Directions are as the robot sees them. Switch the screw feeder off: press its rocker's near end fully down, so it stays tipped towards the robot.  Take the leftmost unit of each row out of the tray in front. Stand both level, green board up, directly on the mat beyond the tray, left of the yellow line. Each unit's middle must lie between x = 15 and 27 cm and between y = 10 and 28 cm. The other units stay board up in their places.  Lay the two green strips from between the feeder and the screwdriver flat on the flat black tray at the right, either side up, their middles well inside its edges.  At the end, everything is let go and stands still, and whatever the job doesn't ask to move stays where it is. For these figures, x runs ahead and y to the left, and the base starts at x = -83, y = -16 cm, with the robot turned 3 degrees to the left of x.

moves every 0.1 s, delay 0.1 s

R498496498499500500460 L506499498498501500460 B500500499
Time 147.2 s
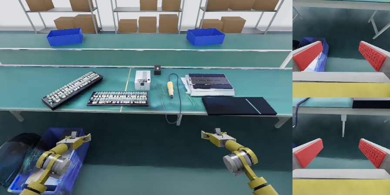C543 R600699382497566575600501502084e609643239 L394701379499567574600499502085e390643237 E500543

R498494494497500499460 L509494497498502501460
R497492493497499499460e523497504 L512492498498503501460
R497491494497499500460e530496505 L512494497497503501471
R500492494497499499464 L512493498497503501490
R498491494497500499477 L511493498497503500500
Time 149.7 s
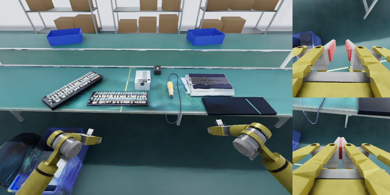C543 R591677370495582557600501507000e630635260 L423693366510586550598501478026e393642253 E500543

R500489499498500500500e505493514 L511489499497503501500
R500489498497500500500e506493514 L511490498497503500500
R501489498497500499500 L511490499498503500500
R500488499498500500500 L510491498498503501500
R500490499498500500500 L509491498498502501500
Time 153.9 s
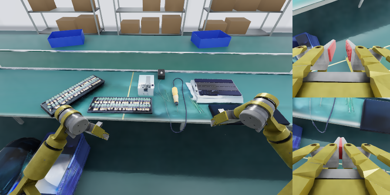C543 R590660367496591542599500510000e629626281 L438679361514594530593498462026e398635276 E500543

B518505502
B518505503
B518505503
B519505503
B519505503
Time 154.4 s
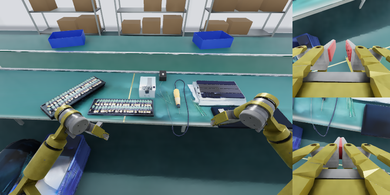C543 R587657367495591542599500511000e626623281 L435677360514594530593498463026e395632275 E500543

B519505503
B519505502
B519505502
B519505503
B519505503
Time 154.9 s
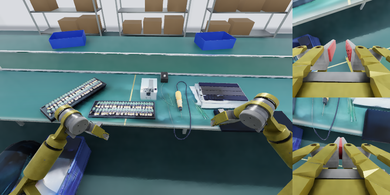C543 R589660369495591542599500512000e629626284 L437680361514594530593498464026e398635276 E500543

B519505503
B519505503
B519505502
B518505502
B518505502
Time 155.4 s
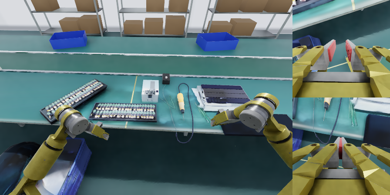C543 R587660366495591542599500512000e627626281 L436680358514594530593498464026e396635272 E500543

B518505503
B519505503
B519505503
B519505503
B519505502
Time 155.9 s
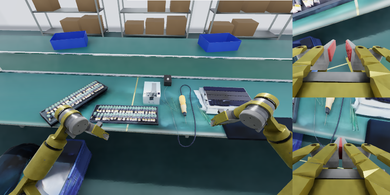C543 R591660368495591542599500512000e631626283 L439679360514594530593498464026e400635274 E500543

B519505502
B519505503
B519505503
B519505503
B519505503
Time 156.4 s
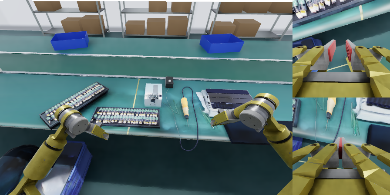C543 R592661368495591542599500512000e632627283 L440681360514594530593498464026e401636274 E500543

B519505502
B518505502
B518505502
B518505503
B519505503
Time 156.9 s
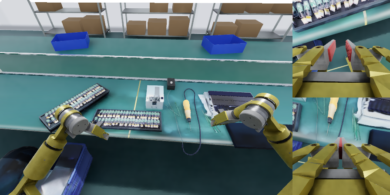C543 R589659367495591542599500511000e628625282 L437679361514594530593498463026e397634275 E500543

B519505503
B519505503
B519505502
B519505502
B519505503
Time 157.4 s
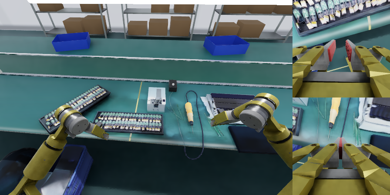C544 R588661363495591542599500511000e627627278 L436680356514594530593498463026e396636271 E500543

B519505503
B519505503
B519504502
B519504502
B519505502
